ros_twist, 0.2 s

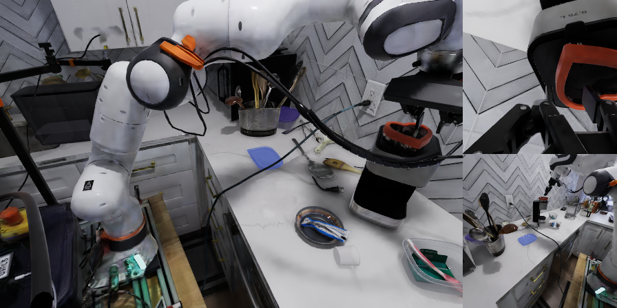R 692 -357 325, 46 1 -89, -19 98 -8, 36. Camera 81 -556 572, 38 73 -57, 88 -47 -2

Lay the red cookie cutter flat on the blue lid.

twist: {linear: {x: 0.028, y: -0.001, z: -0.067}, angular: {x: 0.00, y: -0.01, z: 0.00}}
gripper: {position: 0.036}
